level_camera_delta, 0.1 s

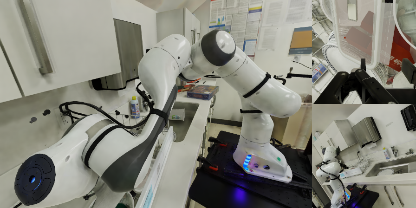R -192 414 382, 1 74 67, -64 52 -56, 60. Camera 690, -2 36 93, 100 7 0

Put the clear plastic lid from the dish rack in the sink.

R502505505500500500499
